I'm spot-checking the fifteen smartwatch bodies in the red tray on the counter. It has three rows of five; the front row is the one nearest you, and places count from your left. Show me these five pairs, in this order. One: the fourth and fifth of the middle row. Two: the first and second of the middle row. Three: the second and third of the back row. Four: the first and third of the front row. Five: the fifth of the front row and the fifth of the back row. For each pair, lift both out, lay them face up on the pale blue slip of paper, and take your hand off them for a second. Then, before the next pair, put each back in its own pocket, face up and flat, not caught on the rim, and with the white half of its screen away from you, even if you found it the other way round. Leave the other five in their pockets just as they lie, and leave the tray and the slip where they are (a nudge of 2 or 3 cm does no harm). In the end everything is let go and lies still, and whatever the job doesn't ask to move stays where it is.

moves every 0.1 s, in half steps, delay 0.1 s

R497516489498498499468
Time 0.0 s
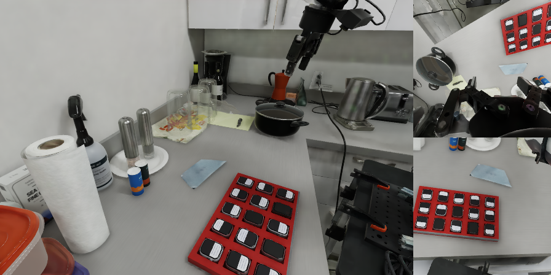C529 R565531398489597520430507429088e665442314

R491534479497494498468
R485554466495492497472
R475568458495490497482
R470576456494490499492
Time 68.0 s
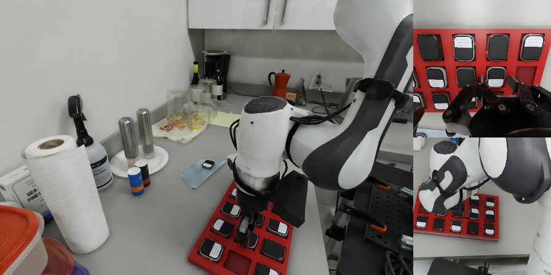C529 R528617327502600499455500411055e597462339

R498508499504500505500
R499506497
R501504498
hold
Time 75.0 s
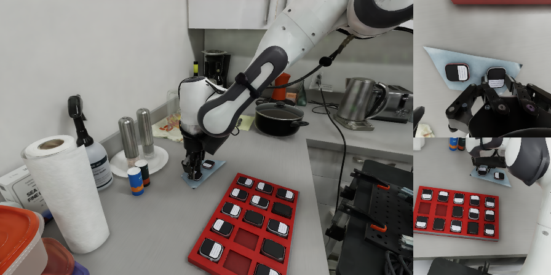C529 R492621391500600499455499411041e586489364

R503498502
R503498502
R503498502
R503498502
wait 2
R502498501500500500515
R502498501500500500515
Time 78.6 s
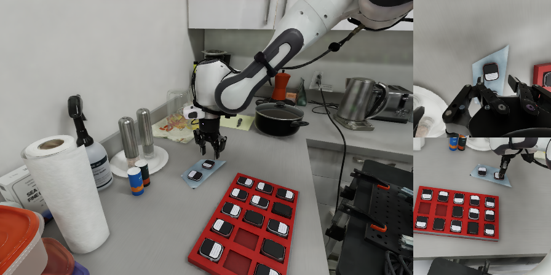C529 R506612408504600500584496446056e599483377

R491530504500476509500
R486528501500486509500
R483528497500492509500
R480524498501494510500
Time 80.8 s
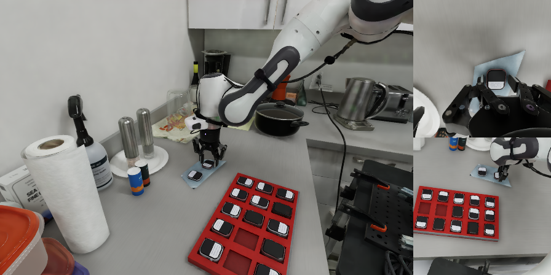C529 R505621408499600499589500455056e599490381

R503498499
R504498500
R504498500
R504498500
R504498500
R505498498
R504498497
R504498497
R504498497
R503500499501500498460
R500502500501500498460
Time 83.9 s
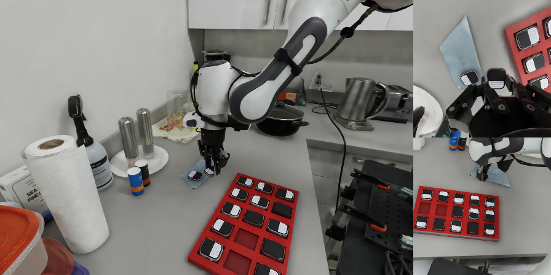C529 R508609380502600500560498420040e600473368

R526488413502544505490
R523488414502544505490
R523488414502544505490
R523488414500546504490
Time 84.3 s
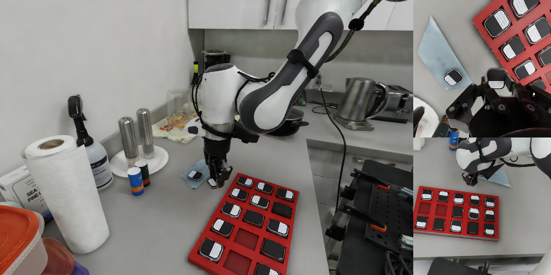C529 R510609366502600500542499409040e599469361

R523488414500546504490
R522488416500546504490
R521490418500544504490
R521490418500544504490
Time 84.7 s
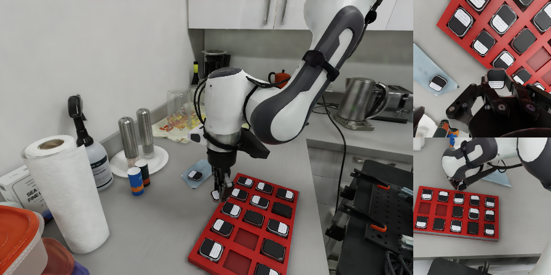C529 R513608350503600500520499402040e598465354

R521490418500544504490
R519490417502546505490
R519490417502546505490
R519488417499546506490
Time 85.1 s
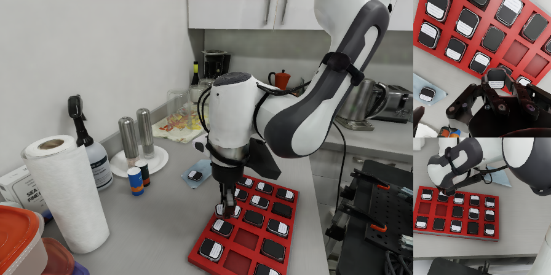C529 R515609336503600501499501400040e598463347

R519488417499544506490
R518490419499544506490
R518498423500544504490
R517504429500542504490
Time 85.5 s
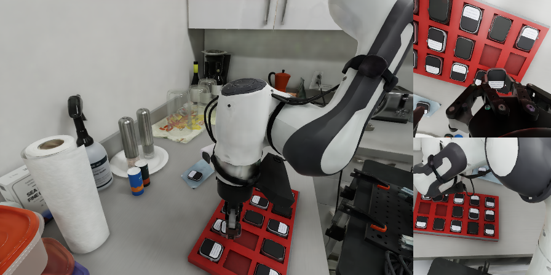C529 R517608324502600501481501402040e597462340

R513506445497534505490
R509510459497532505490
R507514472497530505490
R504516477498528503490
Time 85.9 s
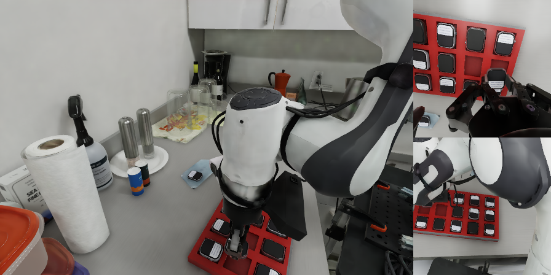C529 R520610314502600501466502406040e597462335

R502516480498522503490
R499520486495516504490
R498522492495512504490
R497526498495508504490
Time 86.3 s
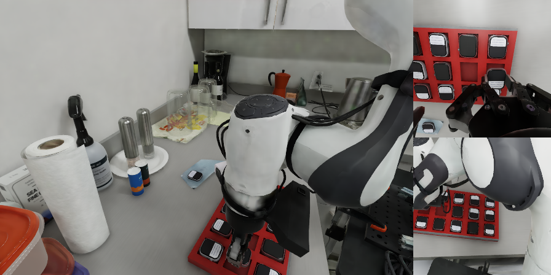C529 R521611311502600502457502410040e596462333

R497524501496506503490
R496524500496504503490
R494522499496504503490
R492518498497504505490
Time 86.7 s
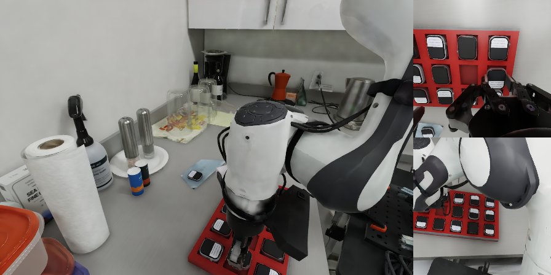C529 R521614312502600501457502410040e595463333

R490514497497504505490
R490510497497504505490
R489508499498504503490
R491506500
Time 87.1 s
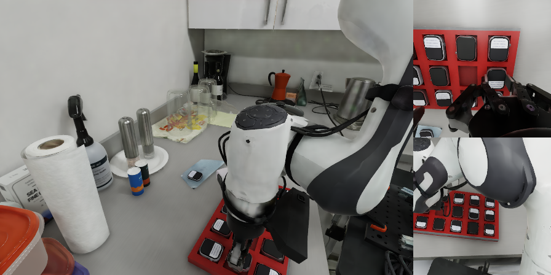C529 R521615312502600501456502410040e594464333

R491506500
R492506498
R495504497
R497502498
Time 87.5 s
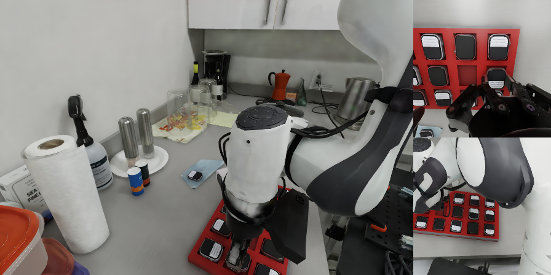C529 R521616312501600501455501411040e594464332

hold
hold
hold
R498504499e498502499
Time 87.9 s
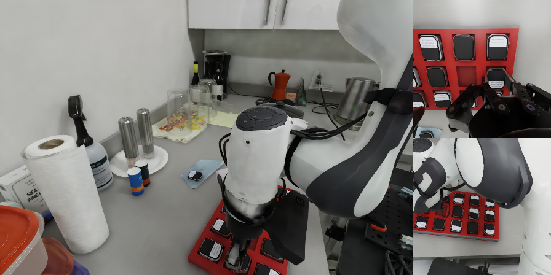C529 R520616312500600500454500411040e593465332

R500512500e493508496
R501516498e491510495
R501514498e493508496
R499510497
R498504499
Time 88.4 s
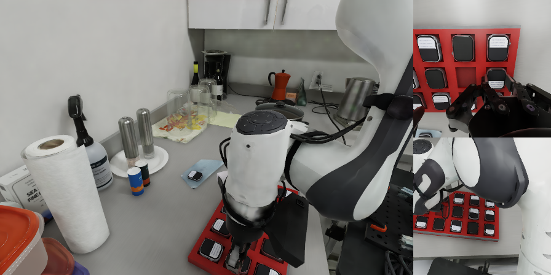C529 R521618311500600500454500411040e593465331

hold
hold
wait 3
R502500501500498500515
R503498499500498500515
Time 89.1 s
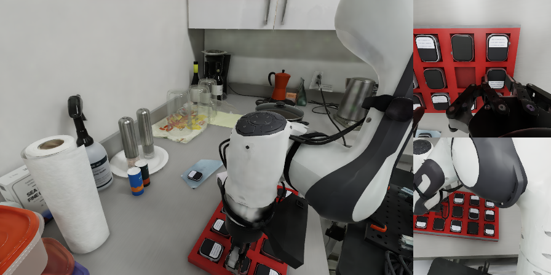C529 R520618311500600500454500411040e592466331

R503498499500498500515
R503498499500500500508
R502490501
R502480501
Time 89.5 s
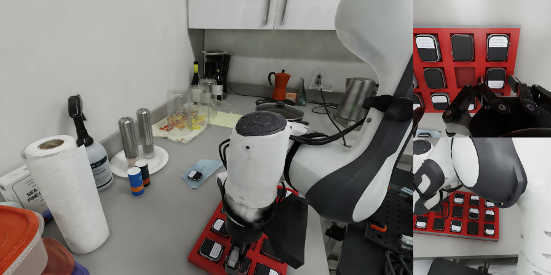C529 R520618311500600500455500411055e593465331

R502460501
R503440502
R501436519
R502440538
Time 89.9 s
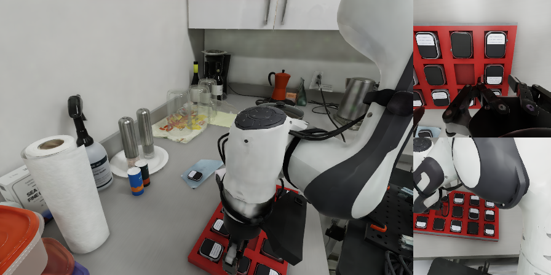C529 R518615311499600500454499411055e594464331

R499452564
R496464580
R491476589
R487482589
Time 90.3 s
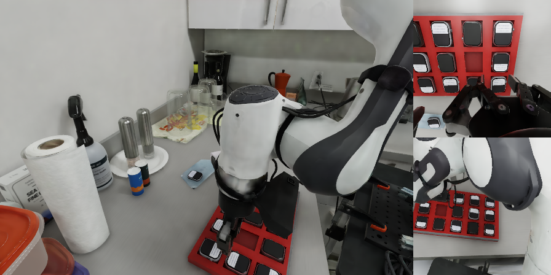C529 R516609320498600500454500411055e597462334

R483486587
R481490583
R477496581
R476500583
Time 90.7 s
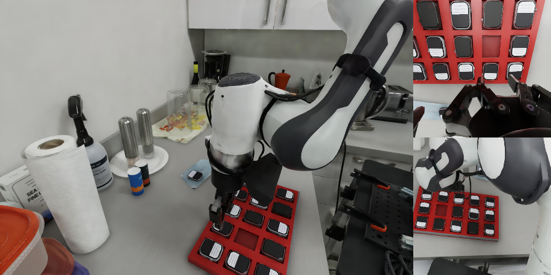C529 R512607334498600501454500411055e597462339

R474502584
R473504586
R473504586
R473504586
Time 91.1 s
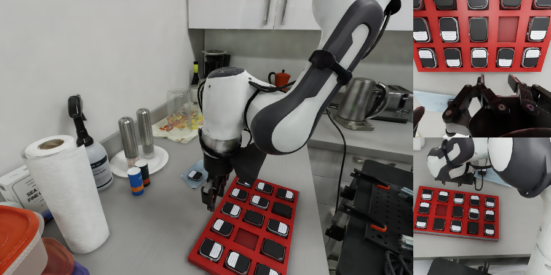C529 R508607346498600501455500411055e596464344

R472504587
R472504587
R472502587
R471502589
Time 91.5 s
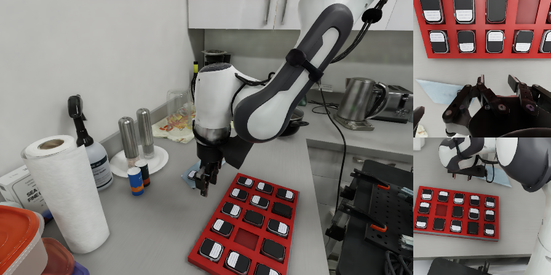C529 R503607361498600501455500411055e594468350

R471504589
R471504589
R471506589
R469506588
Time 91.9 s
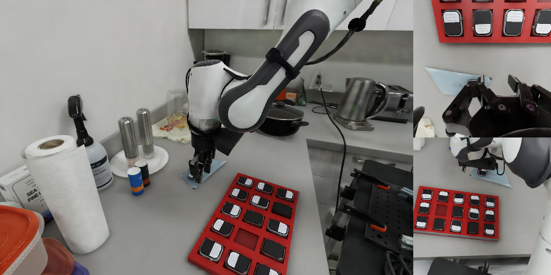C529 R499607373498600501455500411055e593472354

R471520585
R472530578
R479530557
R483536546
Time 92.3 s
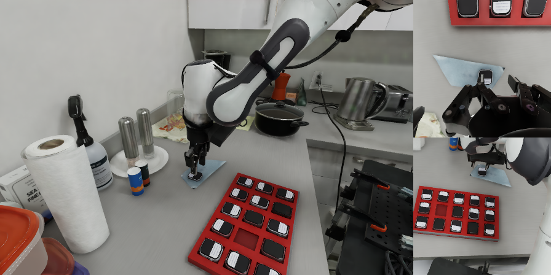C529 R494609386499600501455501411055e590478359

R487536536
R490530531
R493530524
R497528517
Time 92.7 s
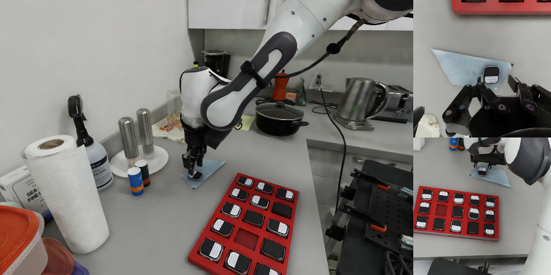C529 R492615389499600501455500411055e588483361

R500524512
R501518510
R503514511
R503514511
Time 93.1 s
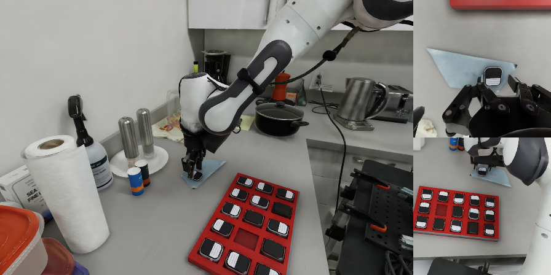C529 R492618389499600500455500411055e586486362

R503514511
R501514510
R500514512
R500510512
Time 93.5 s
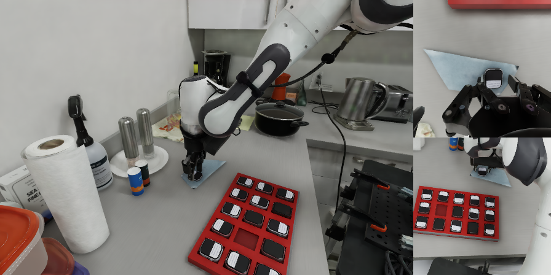C529 R493620389500600500455500411055e586488362

R500506512
R499502511
R499500511
R499498511
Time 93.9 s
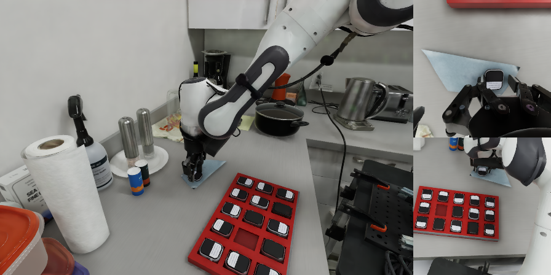C529 R493621389500600500455500411055e586488362

R501500510
R502500508
R503500506
R503500502
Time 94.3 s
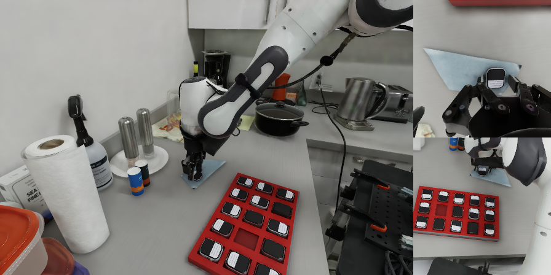C529 R492621391500600500454500411055e586489363

hold
hold
R500498496
R500498496
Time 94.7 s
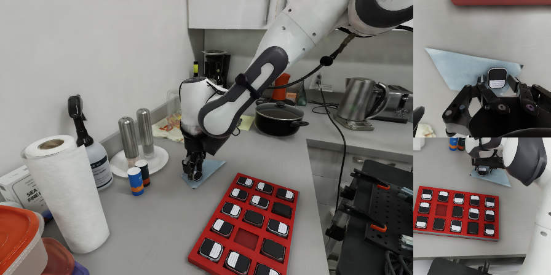C529 R493621391500600500455500411055e586489363

hold
hold
hold
hold
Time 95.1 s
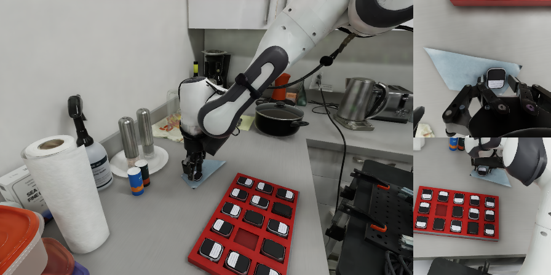C529 R492621391500600500455500411055e586489363

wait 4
R500502500500500500460
R500504500500500500460
R500504500500500500460
R500504500500500500460
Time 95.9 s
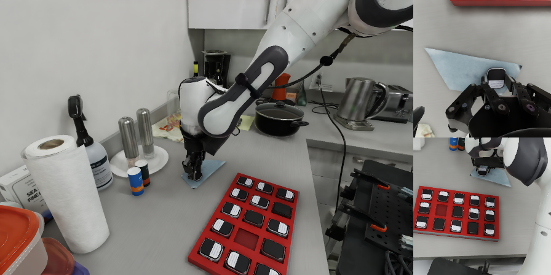C529 R492621391500600500455500411041e586489363

R500504500500500500460
R500504500500500500460
R500494500
R500484500
R500462500
R502442501
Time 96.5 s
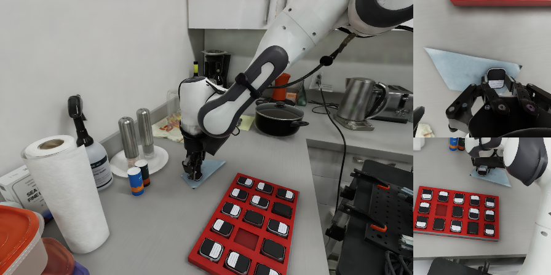C529 R492621391500600500455500411041e586488363

R511430485
R521424471
R539432446
R556440428
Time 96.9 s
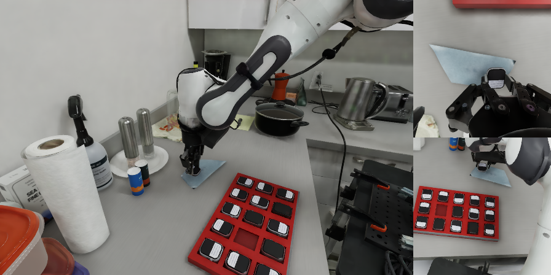C529 R491614390500600500455500411041e588485362

R569456415
R573468410
R573478408
R573482408
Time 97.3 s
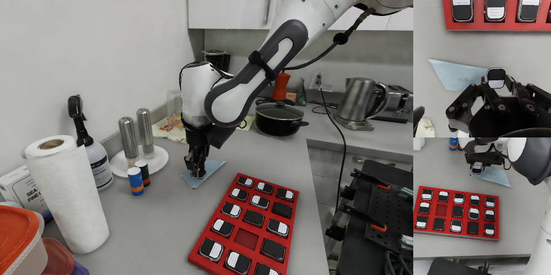C529 R497609378502600498455499411041e591477359

R572484409
R571482414
R570480416
R569480417
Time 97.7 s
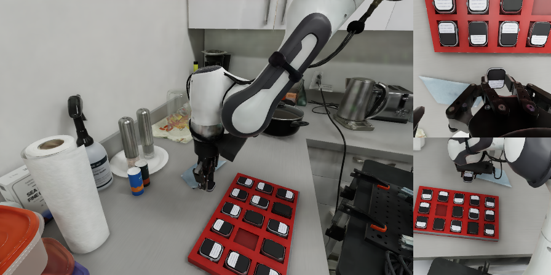C529 R505610363502600498456500410041e594470353

R569478417504502505490
R569480417504502505490
R569480417504502505490
R569480417
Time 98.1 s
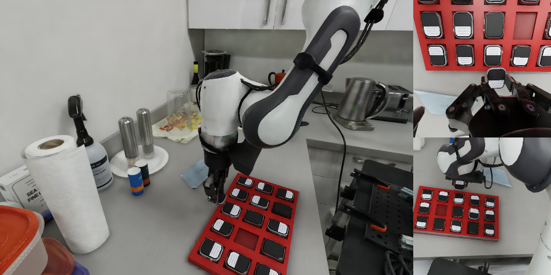C529 R511610352502600499456500410041e596466349

R568480419
R567480421502502505490
R565486424502502505490
R561492433502502505490
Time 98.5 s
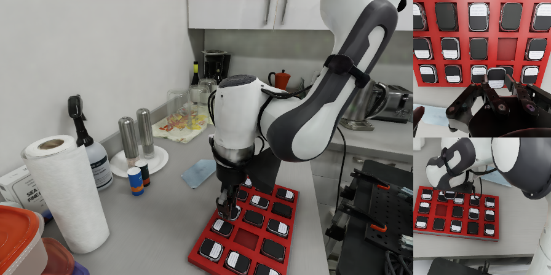C529 R519610337503600499456500410041e598462343

R551494451502502505490
R542500462502502505490
R536502472502502505490
R531504478502502505490
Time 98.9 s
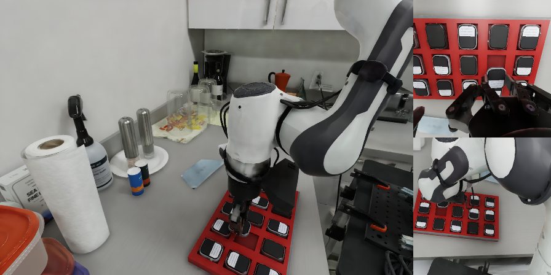C529 R524611329503600499456500410041e599460340

R527502485502502505490
R520504493502504505490
R513508501503504506490
R510512506503502506490
